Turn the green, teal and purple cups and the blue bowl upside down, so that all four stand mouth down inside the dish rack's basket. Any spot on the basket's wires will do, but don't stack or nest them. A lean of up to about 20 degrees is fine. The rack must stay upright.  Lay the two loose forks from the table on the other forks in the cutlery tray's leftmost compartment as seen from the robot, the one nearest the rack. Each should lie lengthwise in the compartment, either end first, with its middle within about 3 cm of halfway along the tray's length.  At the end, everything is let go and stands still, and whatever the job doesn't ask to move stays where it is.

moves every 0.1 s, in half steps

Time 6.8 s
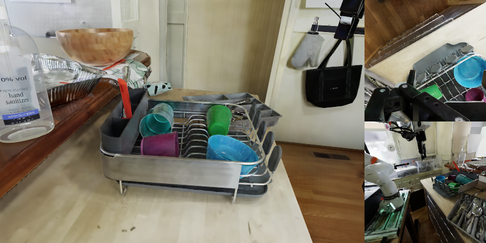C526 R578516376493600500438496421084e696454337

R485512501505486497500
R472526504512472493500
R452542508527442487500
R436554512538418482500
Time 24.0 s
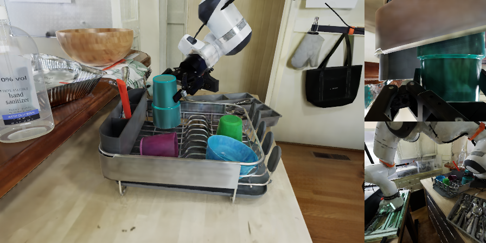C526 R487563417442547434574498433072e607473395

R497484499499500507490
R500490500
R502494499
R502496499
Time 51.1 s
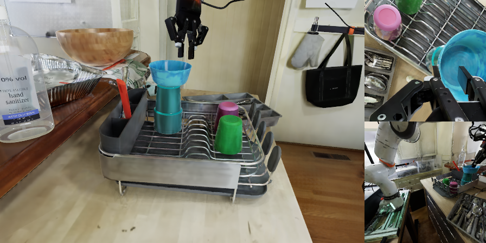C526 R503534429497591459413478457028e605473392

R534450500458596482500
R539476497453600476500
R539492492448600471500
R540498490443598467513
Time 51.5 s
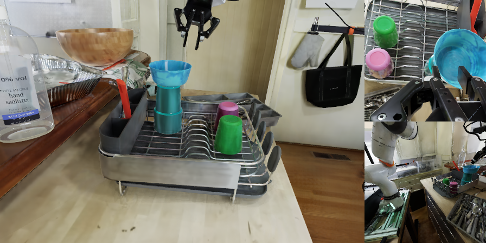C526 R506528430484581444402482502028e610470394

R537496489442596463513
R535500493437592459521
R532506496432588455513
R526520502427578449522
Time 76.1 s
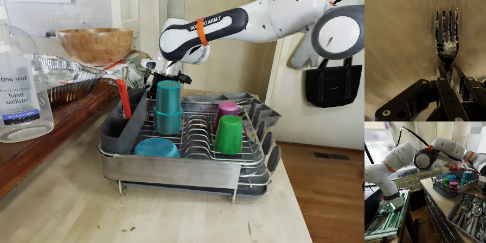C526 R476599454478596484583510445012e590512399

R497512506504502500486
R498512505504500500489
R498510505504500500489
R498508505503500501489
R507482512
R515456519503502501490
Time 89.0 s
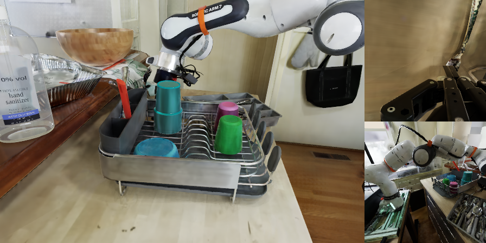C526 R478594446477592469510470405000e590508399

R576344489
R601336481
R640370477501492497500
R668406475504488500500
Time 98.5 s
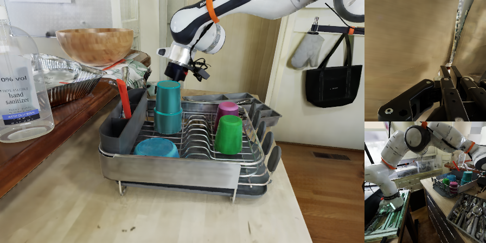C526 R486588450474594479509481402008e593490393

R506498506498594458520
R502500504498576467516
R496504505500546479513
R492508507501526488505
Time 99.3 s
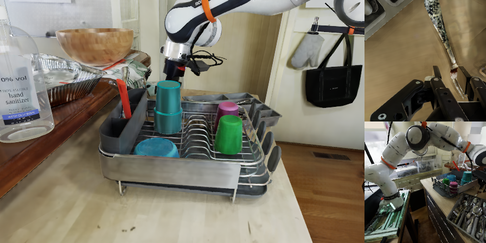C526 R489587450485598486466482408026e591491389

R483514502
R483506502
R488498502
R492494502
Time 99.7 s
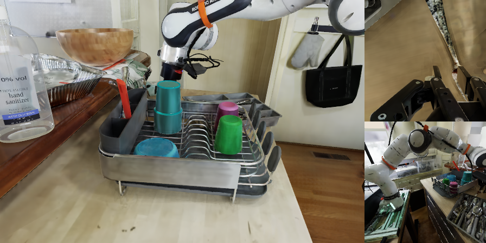C526 R487589451486598487466483408026e589494389

R498492501
R503494501
R504498500
R504500500
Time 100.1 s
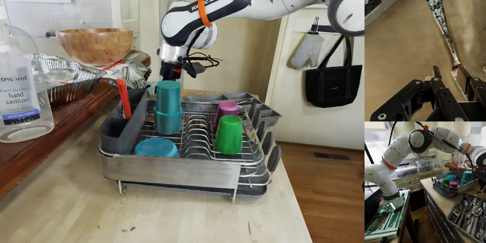C526 R486588451486598487466483407026e589494389

R504500498
R504500498
R503500496
R503500496
R502500495
R502500495
R503500496
R503498496
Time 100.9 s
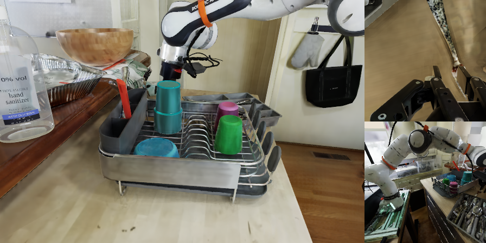C526 R486588451486598487466483408026e589494389

hold
hold
R502496499
R502496499
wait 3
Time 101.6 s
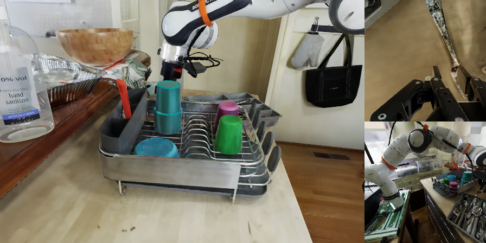C526 R487588451486598486466482408026e590494389

hold
hold
hold
R498504496497486504500
R497506490491474505500
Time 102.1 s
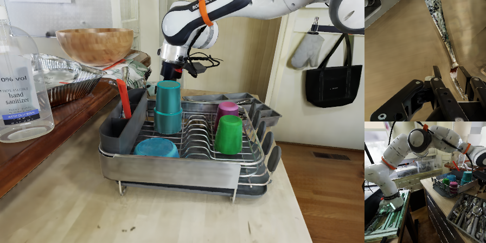C526 R487588450486598485469481407026e590494390

R495508487487462505500
R495510487485454506500
R491512491485452506505
R487518493485454506505
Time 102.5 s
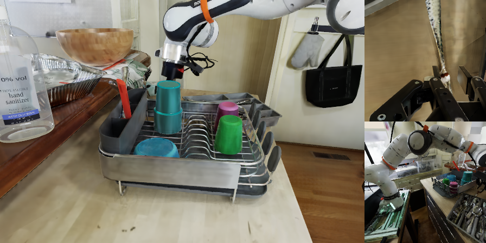C526 R488588446487596475490473404030e591496393

R484526495489464506500
R481532499493472504500
R482534501496482502500e489578522
R484532500498488501500
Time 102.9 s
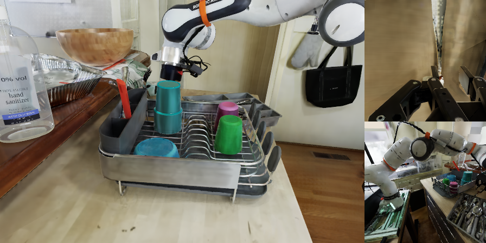C526 R487590445489594469503469405031e590502397

R485530501498492501500
R488528502
R490528503
R492528502
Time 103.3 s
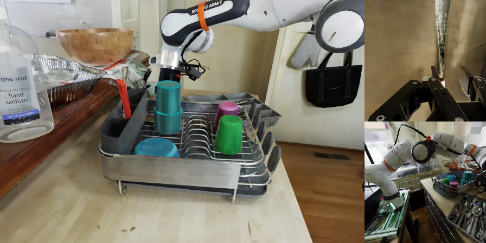C526 R487593444489594468504468405031e590506397

R492528502
R491528500
R489528501
R489528501
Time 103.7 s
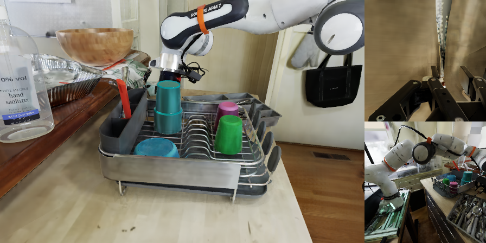C526 R487595444490594467505468406031e590507397

R488528502
R488528502
R487526505
R485524506
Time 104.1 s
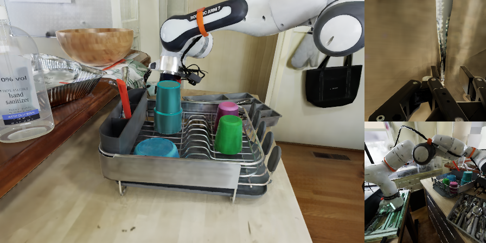C526 R487597443491594467505467406031e589507397

R486520508
R486518508
R486520508504498503490
R486522508504498503490
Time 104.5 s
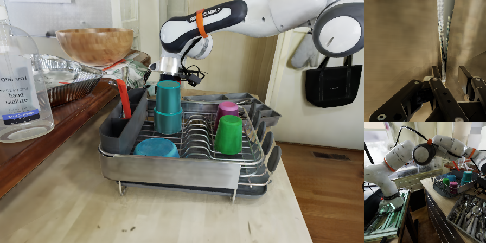C526 R487598443491594467505467406024e589508397

R486520508504500503483
R488522507504500503490
R489522506504500503481
R490520503503498501488
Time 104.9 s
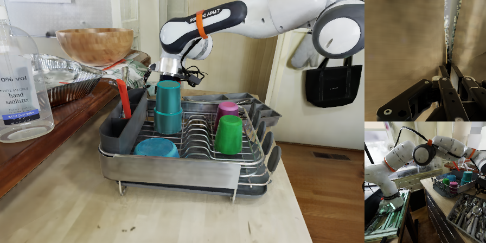C526 R487598443490594467505468405009e589509397

R490520503503498501490
R490520503503498501492
R490518503503498501492
R490518503503498501492
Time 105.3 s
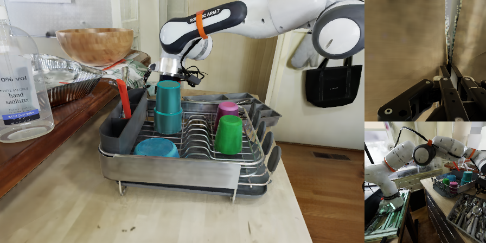C526 R486598444490594468505468405007e589509398

R488486504
R486454503
R488416504
R493384504
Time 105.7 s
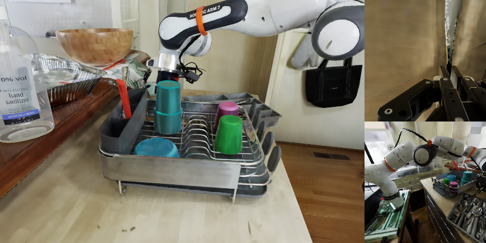C526 R484593444489594468507469405007e589509398

R506360506
R515346508503502496492
R548370508505498497492
R561408503505498497492
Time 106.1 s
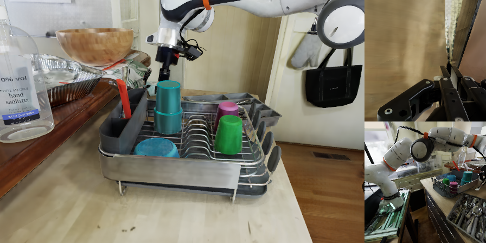C526 R484574446487595470509471405007e591501397

R601432498507494496492
R640468497510490497492
R625484491507492496492
R660504481507490496492
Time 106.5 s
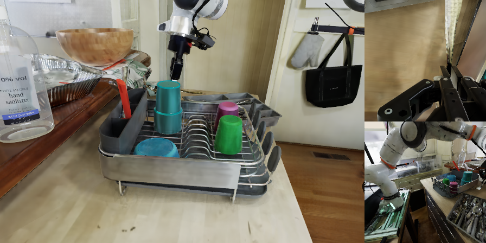C526 R495568449488596474514476404007e598484393

R684526478508488498492
R702526482512486501492
R716522479513484502492
R722522473513484502492
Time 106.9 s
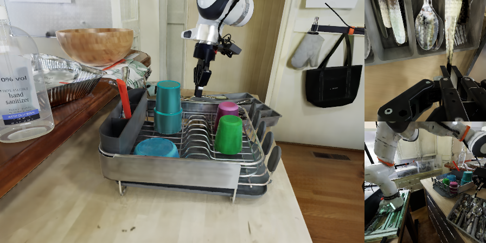C526 R519574451490597480521482404007e608468388

R706530468511486503492
R686534465511488503492e609412457
R646532467509492504492
R614530470507494505492
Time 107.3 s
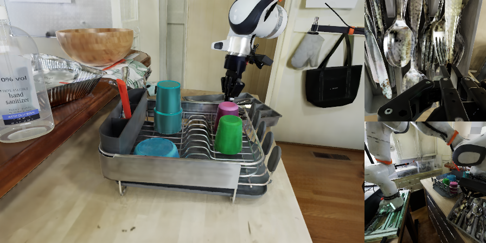C526 R544581449491598484528487405007e619457383

R572512477505496504492
R541498483
R519486490
R510482497
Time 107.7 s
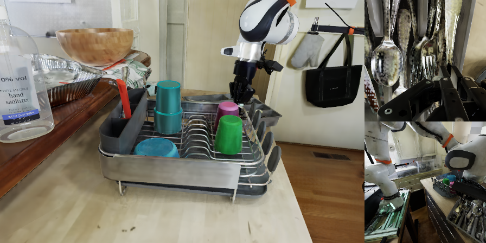C526 R549584447491598485530488405007e623455382

R509482500
R510484501
R510486501
R507490501
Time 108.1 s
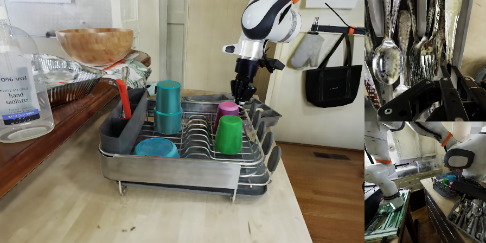C526 R550582447490598486529489405007e624454381

R504496500
hold
hold
R497504499
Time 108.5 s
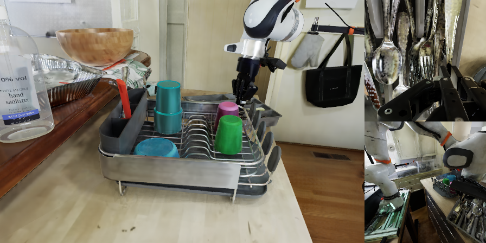C526 R551582446489598486529489405007e625453381

R498502501
hold
R497502504
hold
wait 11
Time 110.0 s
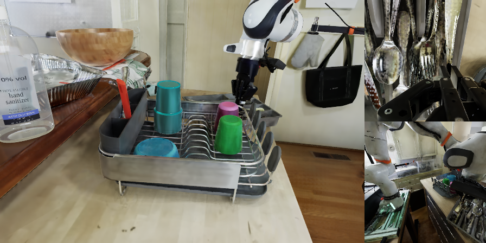C526 R550582447489598486529489405007e625454381

hold
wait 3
R505514497498498501492
R507530496
R507540496500496500492
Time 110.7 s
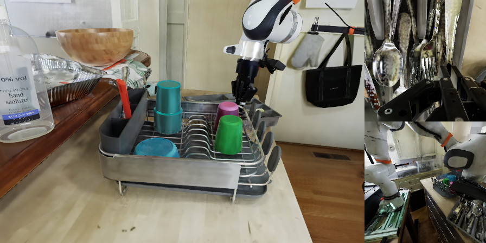C526 R551583447490598486530489405007e624454381

R503544494
R501534493
R498522492
R497508490
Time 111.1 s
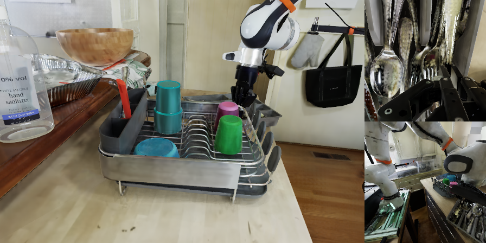C526 R552588447492599486531489405007e622456383

R497502490
R497502490498500505514
R497500490498500505511
R497498490498500505511
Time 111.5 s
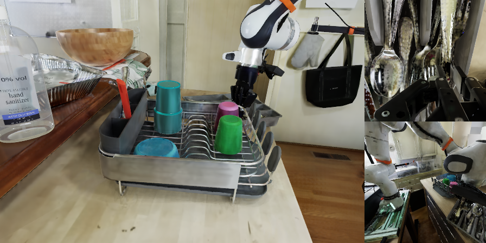C526 R551588448491599486531489405017e622456383

R499496489
R501470493
R503444496
R504394495504500503529
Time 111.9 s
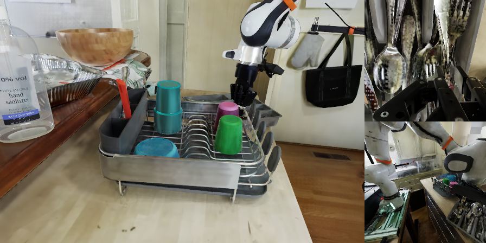C526 R551585448490599487531491405020e624455382

R507352492509500500529
R511330487512502498540
R512324480514504497540
R514354476510504497540
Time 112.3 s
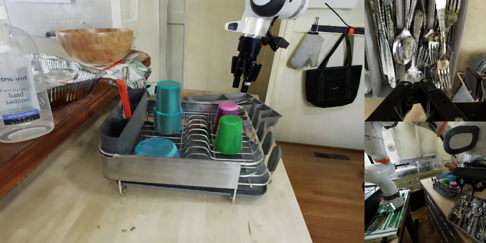C526 R550563450490599495532498405052e633449376

R514388476507504496537
R515436478503504496528
R513472482500504496520
R511494483498502496512
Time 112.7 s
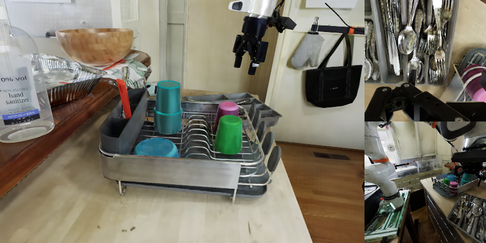C526 R551551449490599498531501405081e639446372

R510502485
R508502485
R508502485
R507500487
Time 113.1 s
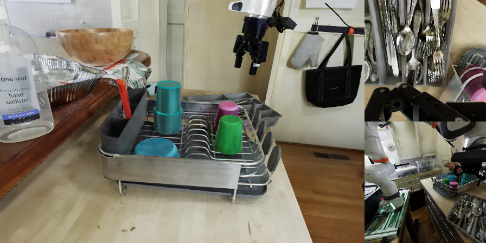C526 R551552449491600497531500405084e639446372

R506500490
R505498493
R504498495
R504496495
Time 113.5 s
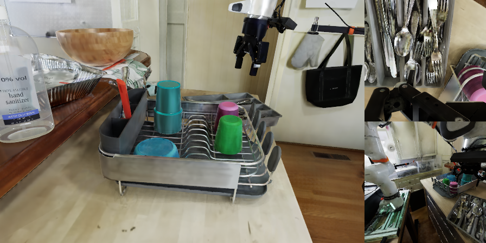C526 R551552448492600497531499405084e639446372

R504496498
R502496499
hold
hold
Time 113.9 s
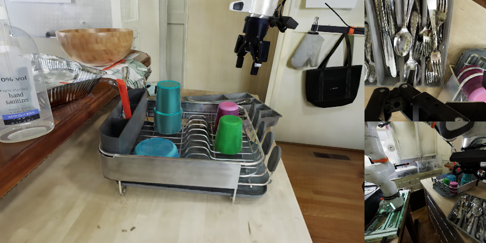C526 R552551447492600497531500405084e640446371

hold
hold
hold
hold
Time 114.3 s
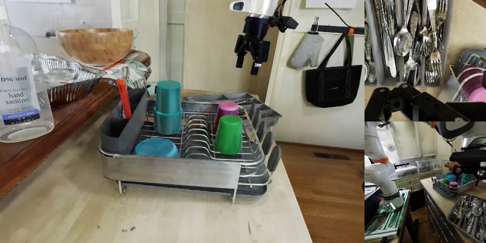C526 R552551447492600497531500405084e640446371

hold
hold
hold
hold
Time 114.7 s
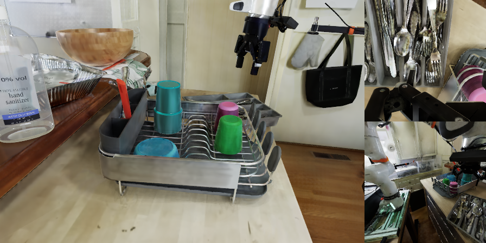C526 R552551447492600497531500405084e640446371

hold
hold
hold
hold
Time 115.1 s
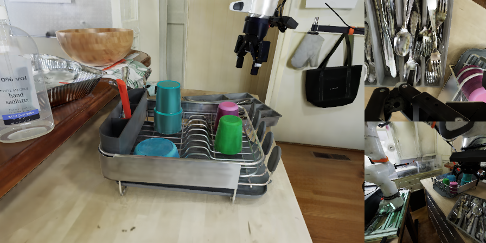C526 R552551447492600497531500405084e640446371

done
